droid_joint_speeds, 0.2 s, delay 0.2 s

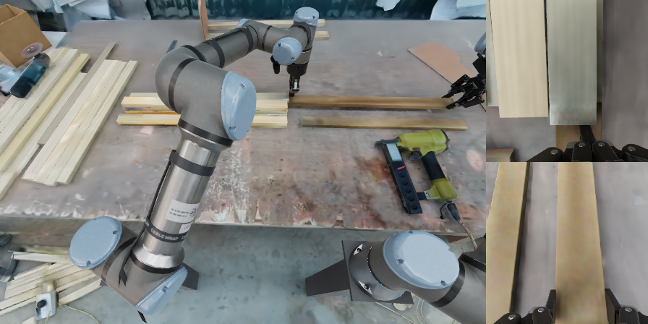R joints -122 -149 -43 -94 116 -126, 648 -778 41, 1 51 -86, 100 -1 1, 49. L joints -118 -143 -51 -76 90 -118, 663 -144 60, 0 0 -100, 100 0 0, 1. Camera -109 -1 757, 52 5 -85, 5 -100 -3

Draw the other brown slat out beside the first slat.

[-0.05, -0.12, 0.21, -0.11, -0.01, -0.05, 0.90, 0.00, 0.00, 0.00, 0.00, 0.00, 0.00, 1.00]
